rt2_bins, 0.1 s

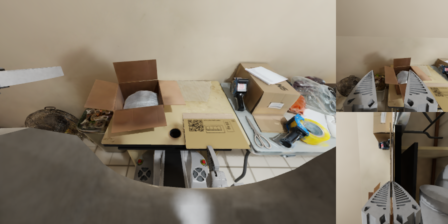R 45 -168 14, 100 0 -2, -2 0 -100, 3. L 15 337 416, 94 1 -35, 2 -100 2, 119. Base. Head 0 45. Camera -240 24 550, 70 1 -71, 1 -100 0

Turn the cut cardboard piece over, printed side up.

0 128 128 127 128 128 128 255 128 128 128 128 128 128 2 128 128 128 128 128
